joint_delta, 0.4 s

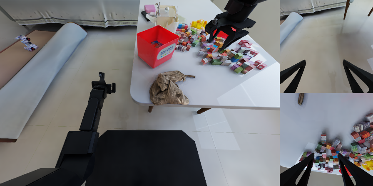R joints -115 39 123 -73 -53 77 37, 600 -306 97, 7 -11 -99, 94 34 2, 65. L joints 5 -10 -1 87 1 0 -34, 602 270 -195, 84 7 -53, -1 -99 -15, 99. Torso joints 280. Base. Camera 220 24 320, 51 1 -86, 0 -100 -1

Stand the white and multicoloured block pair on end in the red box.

R534497492443461433614476
